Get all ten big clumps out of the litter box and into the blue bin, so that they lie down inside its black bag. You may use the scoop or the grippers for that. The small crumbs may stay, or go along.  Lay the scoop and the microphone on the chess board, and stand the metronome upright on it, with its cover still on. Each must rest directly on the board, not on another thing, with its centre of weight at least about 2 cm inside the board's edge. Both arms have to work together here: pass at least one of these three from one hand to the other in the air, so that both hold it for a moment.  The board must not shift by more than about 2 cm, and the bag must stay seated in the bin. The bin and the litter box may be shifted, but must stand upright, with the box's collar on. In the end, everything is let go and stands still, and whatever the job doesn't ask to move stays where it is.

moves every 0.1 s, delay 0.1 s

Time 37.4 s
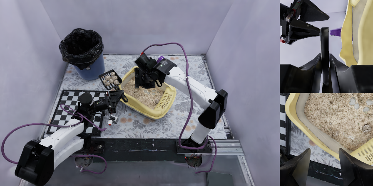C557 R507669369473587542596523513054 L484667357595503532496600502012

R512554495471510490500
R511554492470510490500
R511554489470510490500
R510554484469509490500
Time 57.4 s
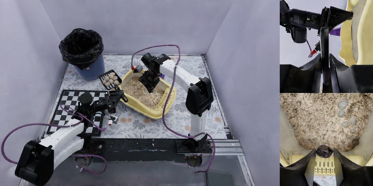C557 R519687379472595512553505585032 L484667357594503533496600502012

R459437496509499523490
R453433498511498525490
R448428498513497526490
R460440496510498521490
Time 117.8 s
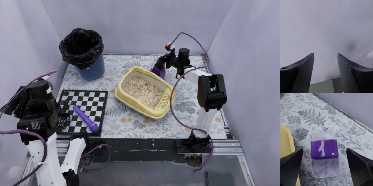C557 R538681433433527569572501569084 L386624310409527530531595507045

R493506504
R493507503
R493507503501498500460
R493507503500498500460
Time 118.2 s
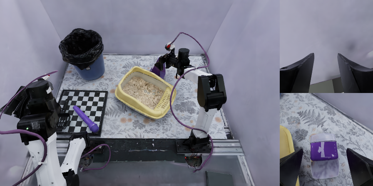C557 R538681434433526570572501569074 L386624310409527530531595507045

R495505501500499500460
R497503500500499499460
R498503499500500499460
R498504499500500499460
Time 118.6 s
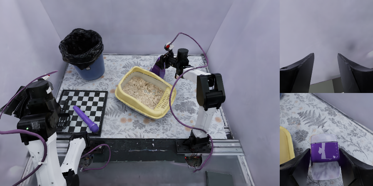C557 R537682434432526569572501570053 L386624310409527530531595507045

R500489498
R503475498499499499490
R505455499
R506435499
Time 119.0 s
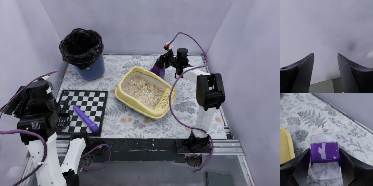C557 R537681434433528569572502569053 L386624310409527530531595507045

R505414501
R504418502506500502490
R504426502510500502490
R504420501511499503490
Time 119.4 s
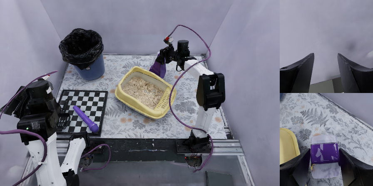C557 R537672436434535566572506569053 L386624310409527530531595507045

R501415498510499502490
R501415499512499503490
R501424501515499503490
R498431497513499503490
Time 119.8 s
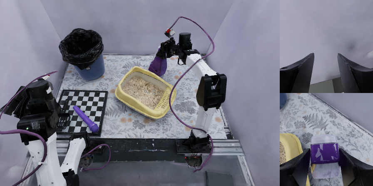C557 R537662436434536566572507569053 L386624310409527530531595507045

R493427492510499502490
R493425493511499503490
R488414494514499503490
R484419491512499503490
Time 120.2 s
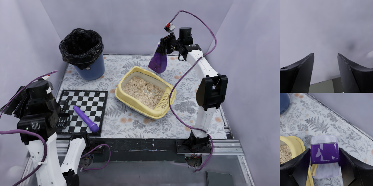C557 R535654435434536566572506569053 L386624310409527530531595507045

R482421486509500503490
R475423482509500504490
R472429477508500504490
R471438474507500504490
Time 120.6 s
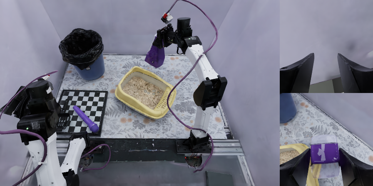C557 R526637432433534566571503570053 L386624310409527530531595507045

R471444473506501504490
R482452480507502504490
R482454479507503504490
R481452479509503504490
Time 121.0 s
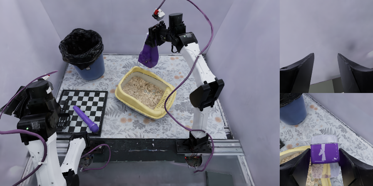C557 R516632425432536564569504572053 L386624310409527530531595507045

R486452483510504505490
R480449479511503506490
R477448477511502507490
R484448480511503507490
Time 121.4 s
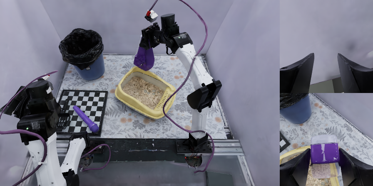C557 R508632419434539564570503571053 L386624310409527530531595507045

R481444477512503508490
R479445476512503509490
R486447481512504508490
R483447477512503509490
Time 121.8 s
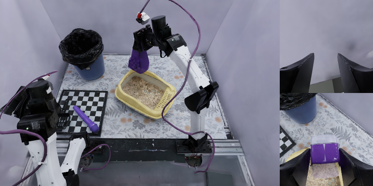C557 R498631411434541563570502572053 L386624310409527530531595507045

R481445475512503510490
R487446481513504510490
R484446478513504510490
R482446476512504511490
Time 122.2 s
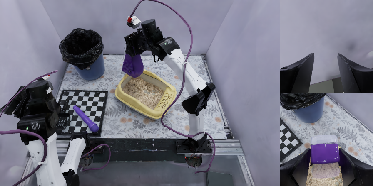C557 R489631404434542562569501573053 L386624310409527530531595507045

R488446481512504511490
R485447479512504512490
R482448478511504512490
R488449485511505512490
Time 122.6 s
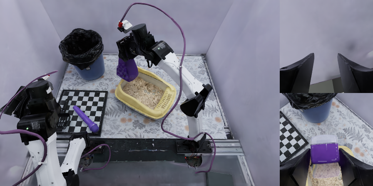C557 R482631397434542562568499573053 L386624310409527530531595507045

R483451483511504513490
R480455482510503513490
R485458489510504512490
R480460487510504512490
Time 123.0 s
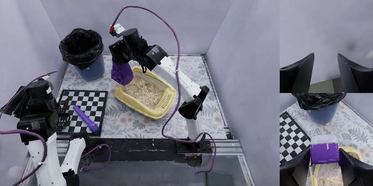C557 R473631388434541562568498574053 L386624310409527530531595507045

R476461486510503513490
R482456491510504514490
R479456488510503515490
R476455488510503516490
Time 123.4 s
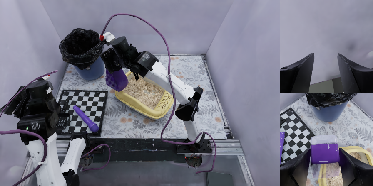C557 R466635382434544561566496575053 L386624310409527530531595507045

R482453493510504516490
R478456492510503517490
R475460491509502517490
R481458496509503517490
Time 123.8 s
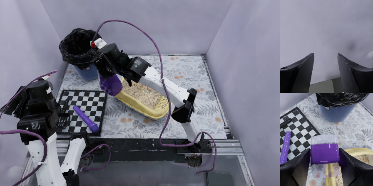C557 R458638375432543560564495576053 L386624310409527530531595507045

R476464495509501516490
R473470494508500516490
R479467498508501516490
R476473498507499516490
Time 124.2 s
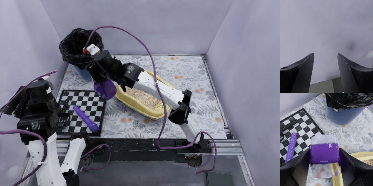C557 R450641370430541558562495578053 L386624310409527530531595507045

R474479499506498515490
R478477502506499515490
R475484504506496514490
R473489503505494514490
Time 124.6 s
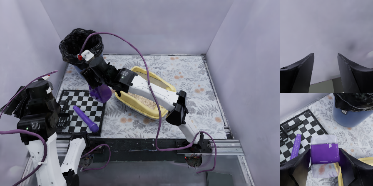C557 R443647368428540556559496580053 L386624310409527530531595507045

R478482504506494515490
R477484507506492515490
R476486509506490516490
R479477511507491516490
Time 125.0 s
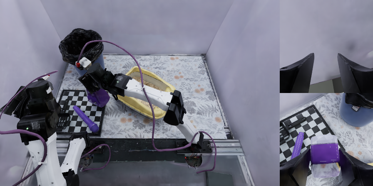C557 R437658367425543550554497584053 L386624310409527530531595507045

R480480515507491516490
R482479517507491516490
R485478520507491516490
R489470521508494516490
